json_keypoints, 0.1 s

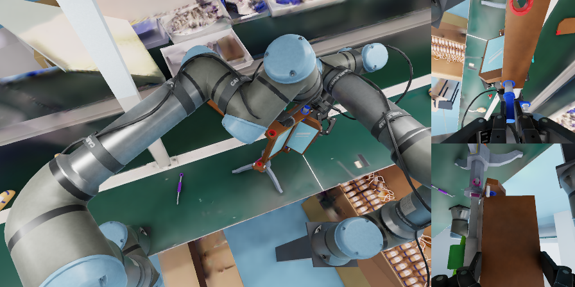R 313 -240 297, -75 50 -42, -55 -83 -1, 80. L 322 -210 481, 35 -43 -83, 78 63 1, 14. Camera -80 39 1008, 46 1 -89, -1 -100 -2
{"right": {"points": [403.4, -300.7, 347.5, 340.6, -198.5, 297.3, 285.2, -282.1, 296.6]}, "left": {"points": [279.6, -158.5, 580.6, 335.3, -198.7, 480.8, 308.6, -220.4, 480.6]}}

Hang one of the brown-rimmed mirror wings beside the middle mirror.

{"right": {"points": [403.5, -300.9, 347.5, 329.5, -215.5, 297.2, 296.4, -265.4, 296.8]}, "left": {"points": [279.5, -158.4, 577.3, 329.7, -203.3, 477.5, 314.2, -215.9, 477.3]}}
